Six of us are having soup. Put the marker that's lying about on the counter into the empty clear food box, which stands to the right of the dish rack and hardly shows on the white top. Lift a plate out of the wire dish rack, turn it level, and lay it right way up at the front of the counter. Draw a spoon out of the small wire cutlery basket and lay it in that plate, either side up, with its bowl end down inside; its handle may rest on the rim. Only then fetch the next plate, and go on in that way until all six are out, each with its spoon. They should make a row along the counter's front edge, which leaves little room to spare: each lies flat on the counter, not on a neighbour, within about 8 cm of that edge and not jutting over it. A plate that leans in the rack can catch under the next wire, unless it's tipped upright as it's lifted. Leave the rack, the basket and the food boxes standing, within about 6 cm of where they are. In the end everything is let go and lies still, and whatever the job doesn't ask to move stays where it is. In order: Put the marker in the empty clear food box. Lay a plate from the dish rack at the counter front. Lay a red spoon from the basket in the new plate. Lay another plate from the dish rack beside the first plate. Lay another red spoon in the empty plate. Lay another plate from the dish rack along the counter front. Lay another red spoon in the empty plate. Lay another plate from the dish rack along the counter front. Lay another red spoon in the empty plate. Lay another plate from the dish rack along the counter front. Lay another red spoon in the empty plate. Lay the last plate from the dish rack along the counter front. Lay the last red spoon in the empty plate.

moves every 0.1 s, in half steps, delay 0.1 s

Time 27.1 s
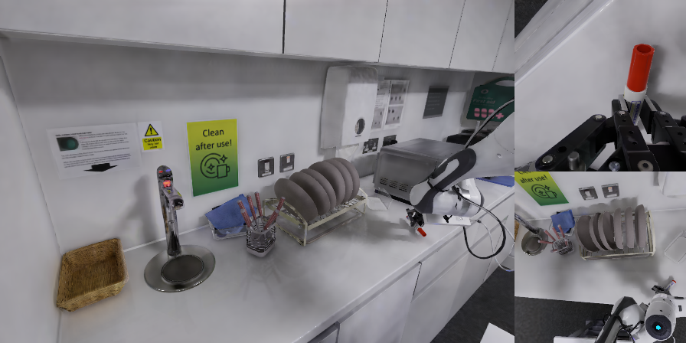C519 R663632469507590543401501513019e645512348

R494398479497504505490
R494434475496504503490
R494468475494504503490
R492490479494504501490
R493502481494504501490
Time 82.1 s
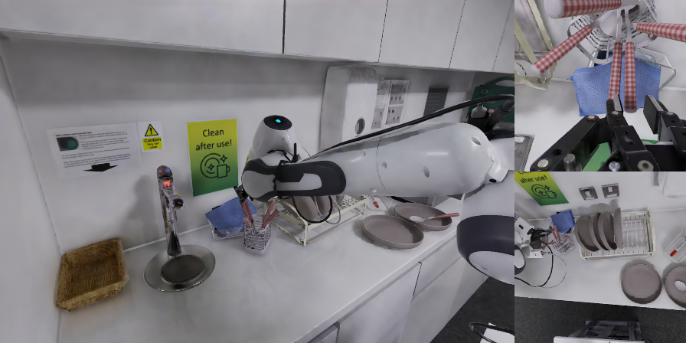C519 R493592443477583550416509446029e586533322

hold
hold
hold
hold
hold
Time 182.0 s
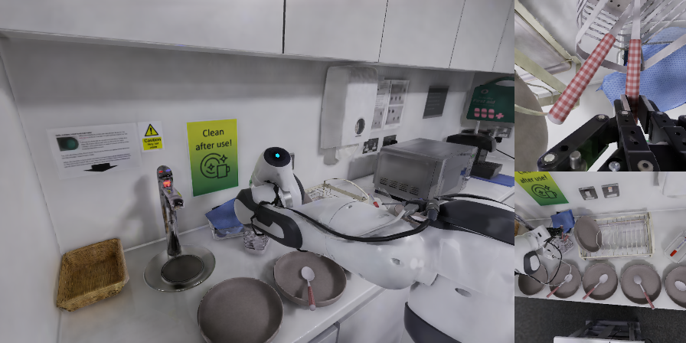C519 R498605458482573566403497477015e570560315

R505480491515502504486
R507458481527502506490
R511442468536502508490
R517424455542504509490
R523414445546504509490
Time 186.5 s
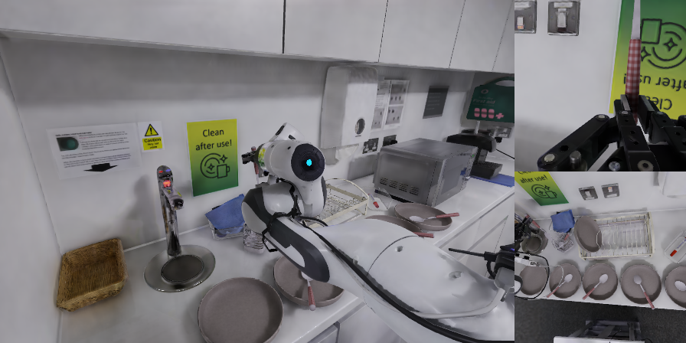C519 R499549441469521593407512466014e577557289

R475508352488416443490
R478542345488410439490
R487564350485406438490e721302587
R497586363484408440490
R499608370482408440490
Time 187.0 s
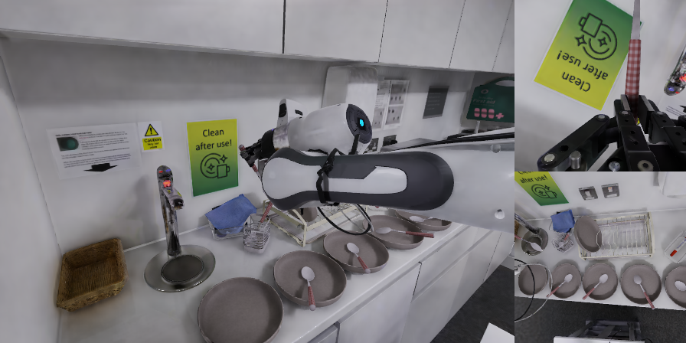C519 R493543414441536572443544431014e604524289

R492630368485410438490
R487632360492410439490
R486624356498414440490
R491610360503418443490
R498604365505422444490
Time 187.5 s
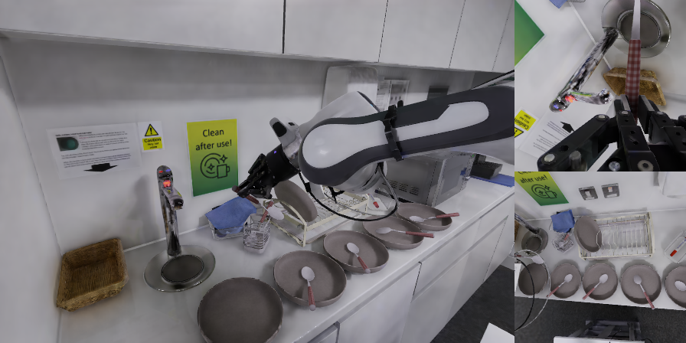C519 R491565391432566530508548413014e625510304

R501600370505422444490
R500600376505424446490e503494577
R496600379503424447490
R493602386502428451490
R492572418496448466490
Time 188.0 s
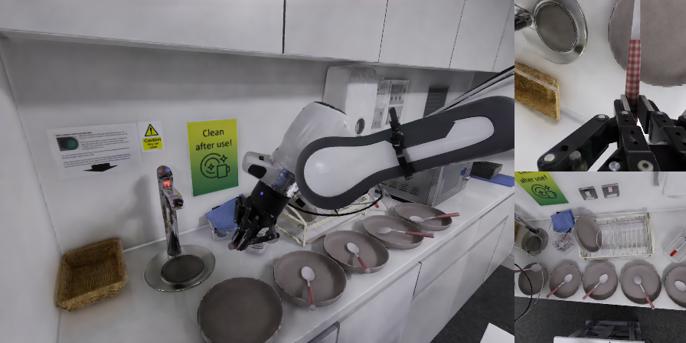C519 R490586366453588505566538435014e626509316

R490578418492450465490
R491592410491448459490
R492614392493440448490
R490626390496444450490
R490630402498448452490
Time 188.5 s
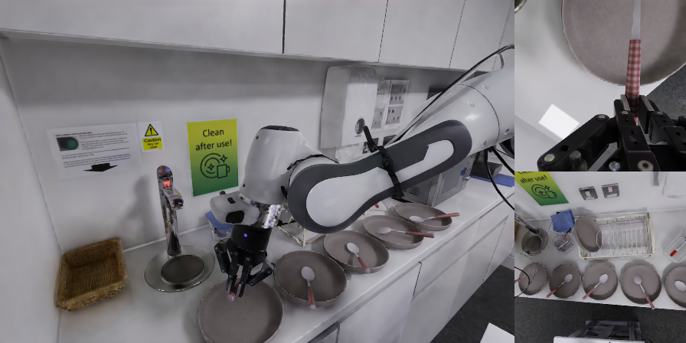C519 R489604349478597491593518468014e620515343

R492614439500466465490
R495596468502480477490
R499564496504492487490
R504538512507498491490
R505510515507500495490
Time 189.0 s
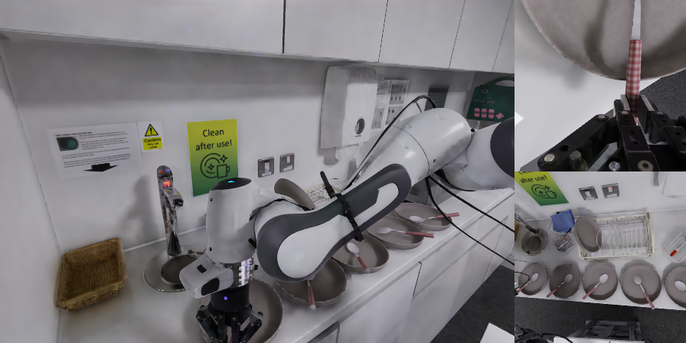C519 R488626336497599485599501488015e605529355

R507496515510500496490
R508496513510500496490
R510496512509502494490
R510496511509502494490
R510496511509502494490
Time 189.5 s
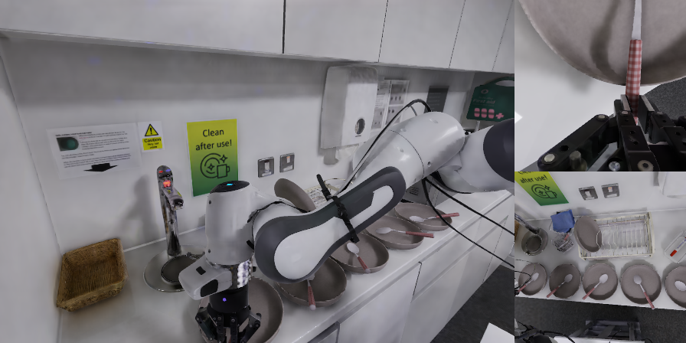C519 R487627337497599484599501488014e604530356

R510494511510502496490
R512494510508502497490
R512494508508502497490
R511494506506502497490
R509494503
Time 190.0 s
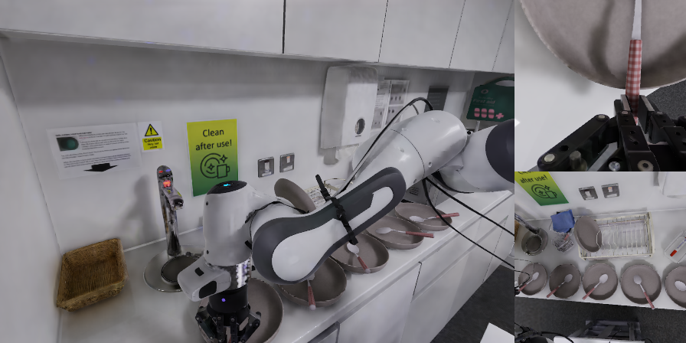C519 R488627338498599487599500488014e604530354

R504496499
R502496498
R501498496
R501500496
R501500496
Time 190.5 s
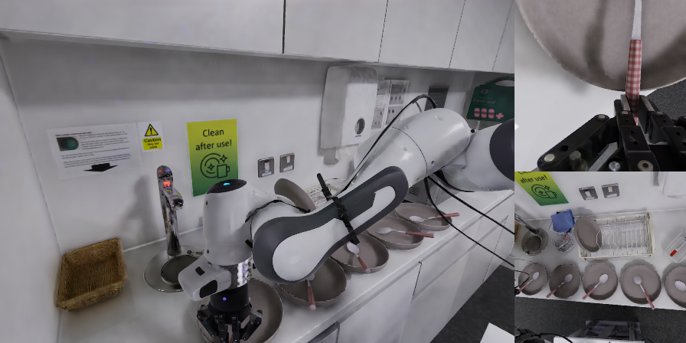C519 R488627339499599489599499488014e604529353

hold
hold
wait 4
R498498498498500502514
R498498498498500502513
R498498498498500502513
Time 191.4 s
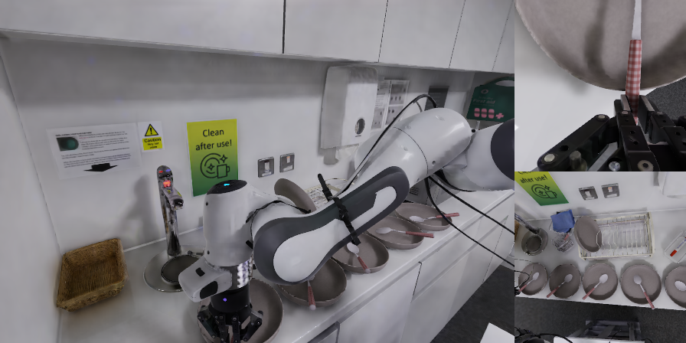C519 R489627339499599489599499488018e604529353

R498500498498500502505
hold
hold
hold
hold
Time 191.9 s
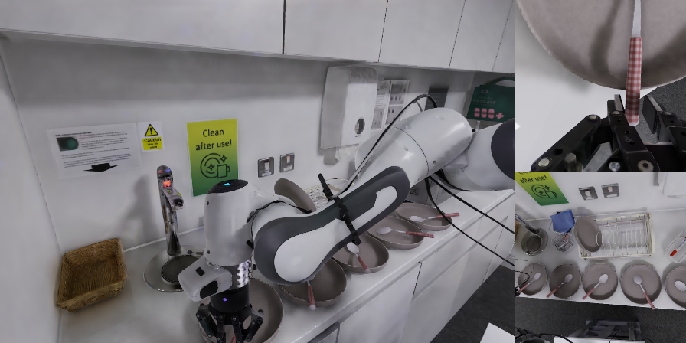C519 R488626339498599489599500488027e604528353

hold
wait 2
R500480500
R500462502
R503426508494514499500
R506394513489526496500
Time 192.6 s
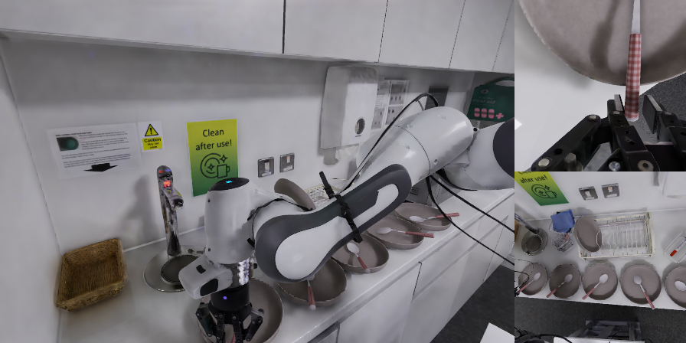C519 R488624338497599487599501486027e606527353

R531390537485540492500
R552398558480548491500
R577412586476558490509
R597424607472566489509
R608432622472570489507
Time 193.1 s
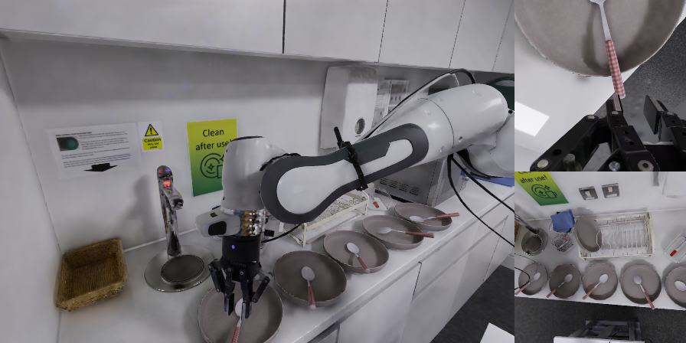C519 R493606346493596475591496460033e615521350

R608434626472572489500
R604436626472570489500
R598438625472570489500
R590440627472568489500
R585440630470566489500
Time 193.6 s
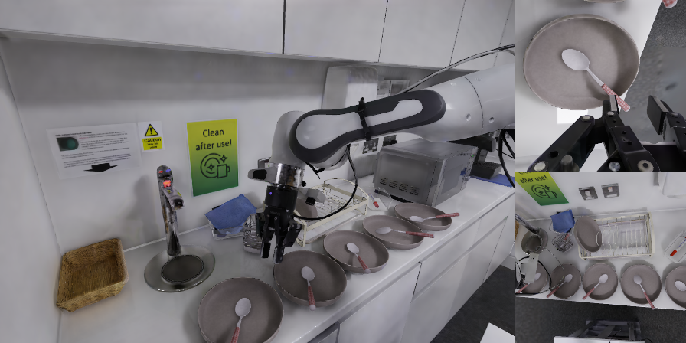C519 R511595373481590461563480425037e629514347

R578442637470564489500
R572438642468564491500e520506525
R565436647466562493500e519516543
R560436650466560493500
R554440651467558495500
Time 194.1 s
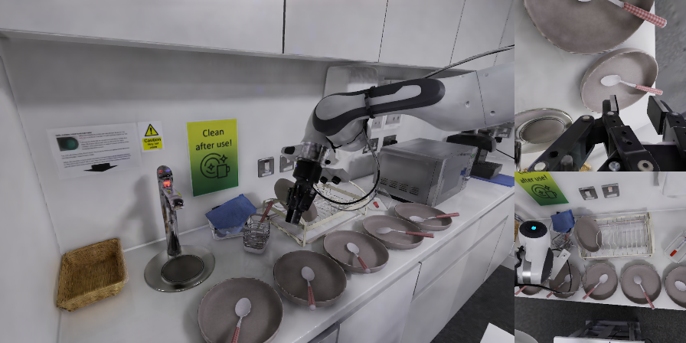C519 R527587402466584458523464410037e635514349

R546446654463558496500
R541454659461556498500
R538460666462556500500
R535466671462554500500
R533472675462554500500
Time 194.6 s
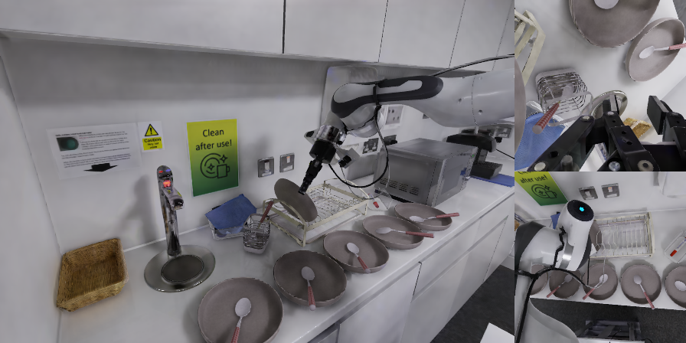C519 R538578432450578462485449415037e639519360

R528478668463548498500
R525486660465544498500
R507506625471532497500
R494524596477524496500
R476544553483512495500
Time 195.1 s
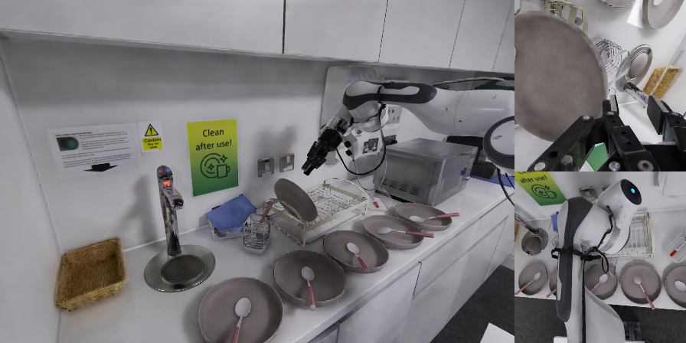C519 R544572460437571468461435434037e641531375

R467554520489506494500
R472546505492500491500e469530519
R483534505497500492500
R491524508499500492500
R495516509
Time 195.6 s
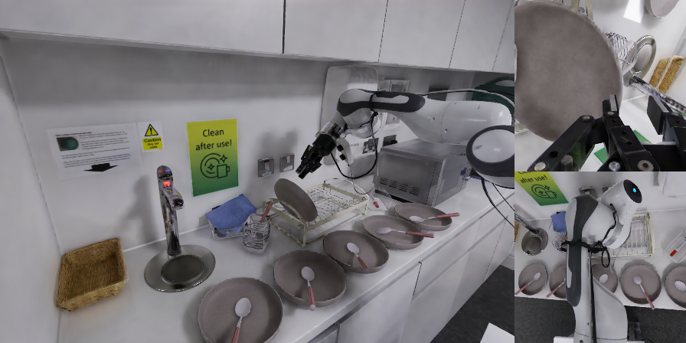C519 R540577463436569467458432439037e638537380

R499516508
R499516508
R499516504
R498512500
R500510498
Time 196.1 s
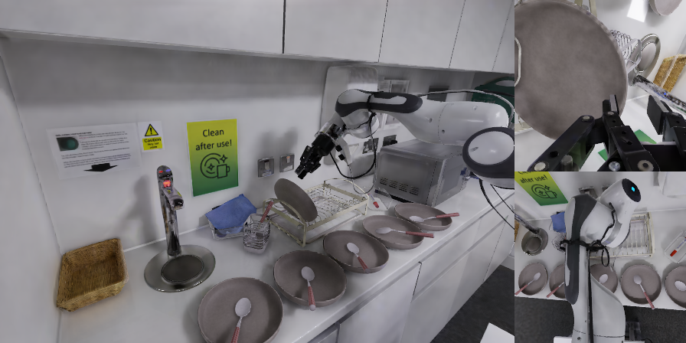C519 R540578465437570467456433440037e637537380

R504506499
R504502499
R504500499
hold
hold
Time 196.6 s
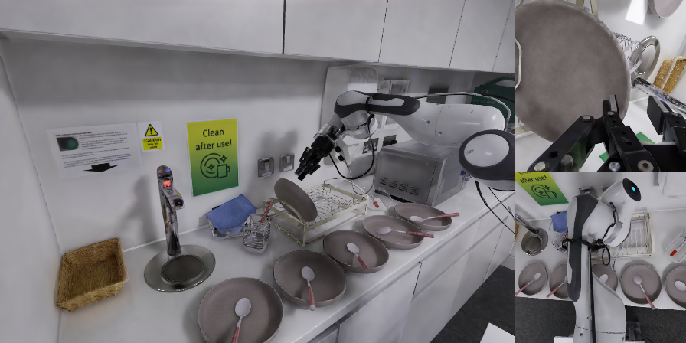C519 R540579465438570466457433440037e636539381

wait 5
R490510491
R480520487
R464538478502498498500
R451550474
R452550480
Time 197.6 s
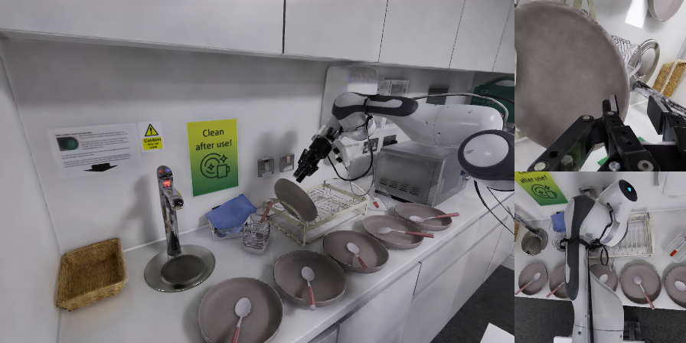C519 R537582462439571464457433440037e635539381

R461544484
R479530493
R492516499
R499508504
R501506504
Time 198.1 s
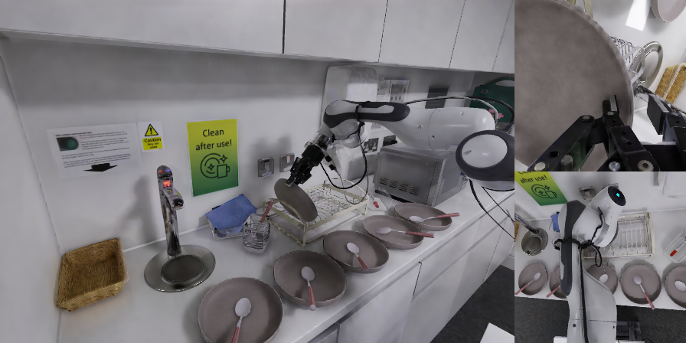C519 R531587459440571464457433440037e633539380

R501504504504502501464
R501504504504502501464
R502504502504502501467
R504502499504500501476
R512490502497500509485
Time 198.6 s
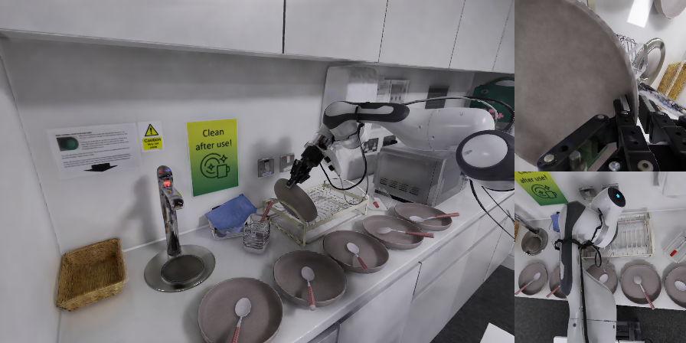C519 R531588460439571466456433440013e634539381

R519480505490498516490
R533468517479498530491
R543456525470498541491
R552454534462496551492
R558454541459496558492
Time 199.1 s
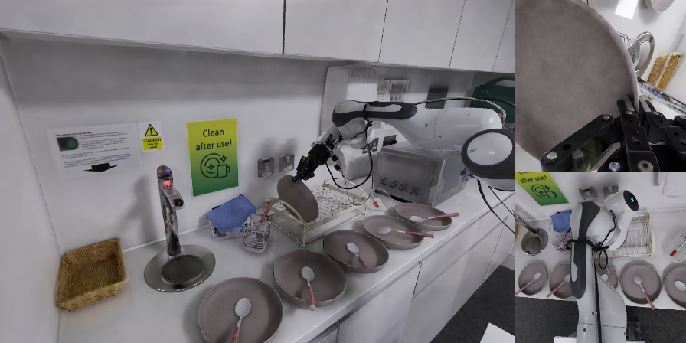C519 R537584463431562463462426445008e638540382

R559462549457494560492
R558466553460494562492
R553474552461494559492
R547478549465496557492
R524476533475496545492
